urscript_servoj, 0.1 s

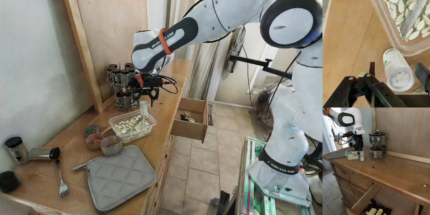R joints 40 23 -41 -109 18 124 47, 614 23 83, -2 1 -100, 82 57 -1, 64. Camera 234 599 505, 38 -76 -53, -88 -47 5
servoj([0.6944, 0.4037, -0.7185, -1.9018, 0.3066, 2.1669, 0.8218])
rq_move(70)

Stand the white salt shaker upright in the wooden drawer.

servoj([0.6812, 0.4301, -0.7103, -1.8964, 0.3210, 2.2030, 0.8004])
